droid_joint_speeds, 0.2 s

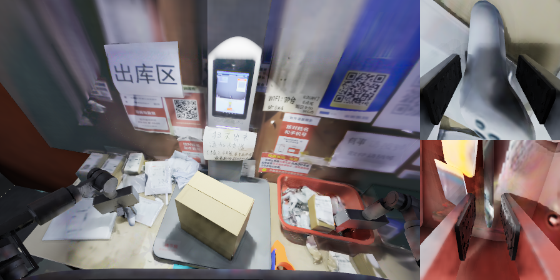R joints 122 -57 -91 -46 35 81 -20, 456 -606 -4, 8 9 -99, -3 -99 -10, 22. L joints -114 -72 137 -68 -36 69 132, 523 392 2, 3 -12 -99, -29 95 -12, 50. Torso joints 417. Base. Camera 61 1 924, 73 0 -68, 1 -100 0

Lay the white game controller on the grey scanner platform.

[-0.01, 0.00, 0.00, -0.06, 0.00, 0.04, 0.01, 0.77, 0.00, 0.00, 0.00, -0.05, 0.00, 0.02, 0.00, 0.54, 0.000, 0.000, 0.000, 0.00]
